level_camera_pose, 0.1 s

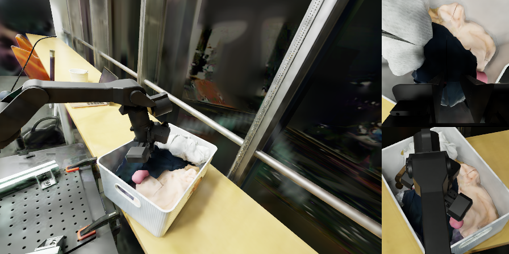R -62 387 429, 29 95 7, -7 10 -99, 24. Camera 545, 11 48 87, 98 -22 0
R484597357529595507493510401024

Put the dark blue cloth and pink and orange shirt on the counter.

R485584357540590515495519402000
